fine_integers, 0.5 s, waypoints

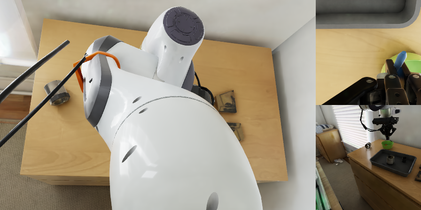R 608 -105 140, 16 3 -99, -20 98 0, 7. Camera 287 4 850, 32 -20 -93, 4 -97 23
60804,-10460,14004,-2966,29616,174,700

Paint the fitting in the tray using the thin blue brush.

65597,-5261,10504,-2618,25972,702,46
